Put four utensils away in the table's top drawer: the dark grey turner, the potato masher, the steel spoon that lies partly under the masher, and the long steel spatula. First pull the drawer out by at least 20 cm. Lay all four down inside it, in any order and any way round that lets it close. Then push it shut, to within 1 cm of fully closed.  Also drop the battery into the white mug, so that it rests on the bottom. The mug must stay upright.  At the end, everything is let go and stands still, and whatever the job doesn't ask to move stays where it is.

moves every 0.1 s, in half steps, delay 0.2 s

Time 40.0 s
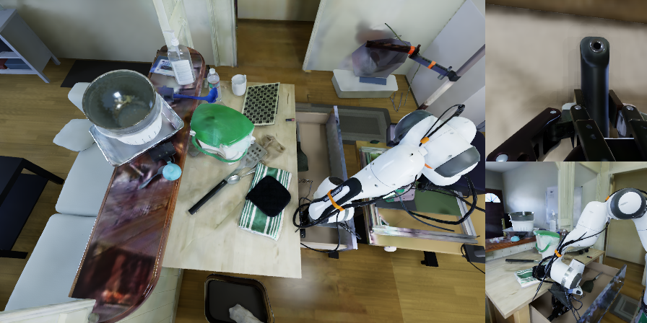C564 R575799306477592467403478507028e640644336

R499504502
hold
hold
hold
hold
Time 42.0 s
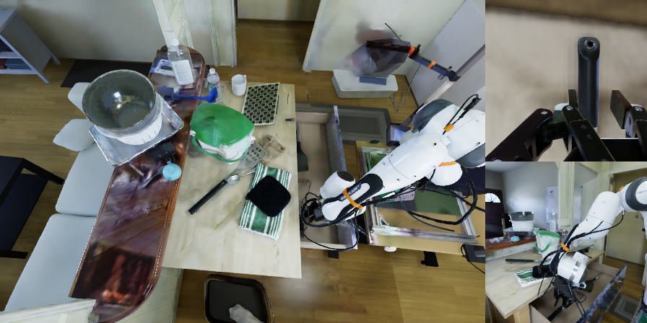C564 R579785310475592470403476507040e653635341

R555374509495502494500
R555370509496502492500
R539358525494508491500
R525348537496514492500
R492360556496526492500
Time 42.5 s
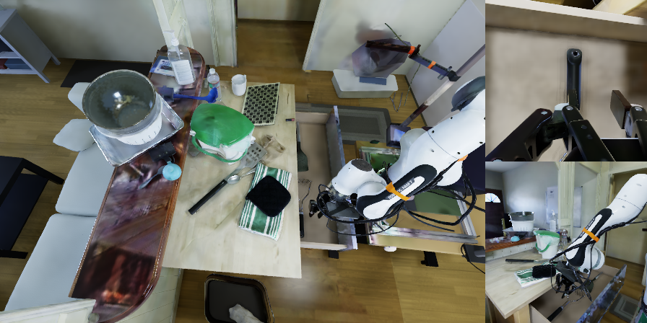C564 R582760310474592470404475507040e678625351

R465378566497536493500
R426418580496546492500
R391450587494554491500
R365482590490558490500
R347506590488560489500
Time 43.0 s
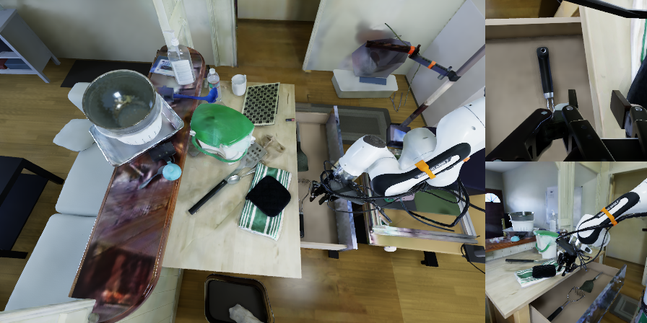C564 R574734321466589471407473526040e698624356

R333518590484560491500
R322524592483562493500
R317526591481562496500
R315524591480562498500
R325524584480556498500
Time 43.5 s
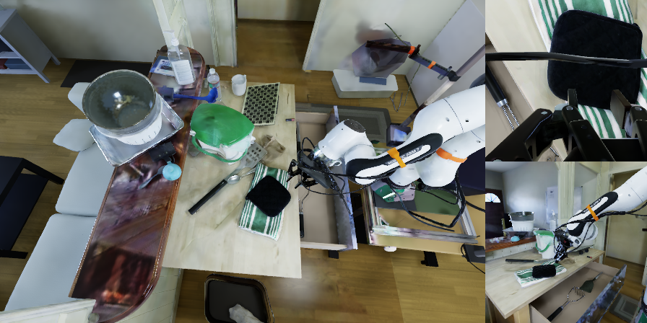C564 R548729338456587477424477561040e682624355

R335522579480552498500
R364522563481542499500
R390522551486534500500
R427524529490522497500
R455524515493514495500
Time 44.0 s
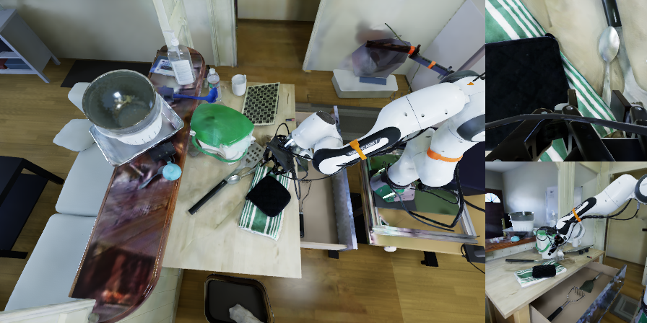C564 R522728353447583483448484584040e662629358

R477522505496508495500
R486520502498504496500
R490520503
R492520504
R493520503
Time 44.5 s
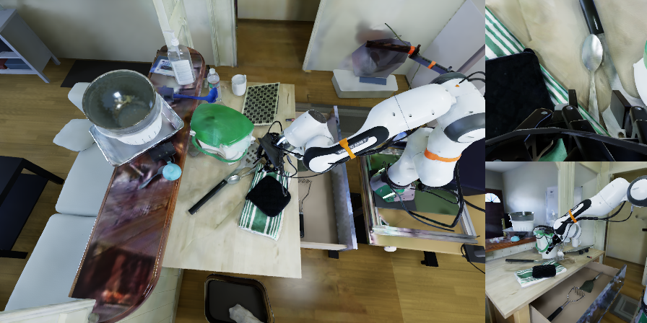C564 R515729355445582484454487588040e656631358

R495516504
R497508500
hold
R501496496
R502496497
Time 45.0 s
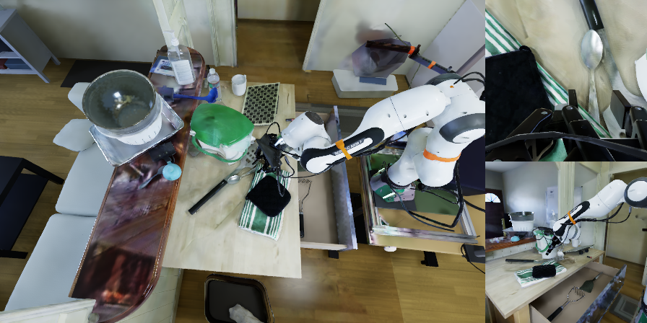C564 R514732356447583484455488588040e653632359

R504498498
R506498499
R506500499
R506500499
R506500499
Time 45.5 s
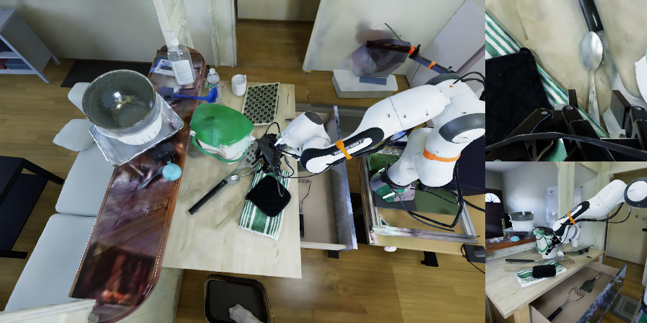C564 R514731356447583484455488588040e653632359

R506500499
R506500499
R493520503501500498485
R483542507501500498485
R469566512501500498488
R456582517
R444584517
R437584516501498506500
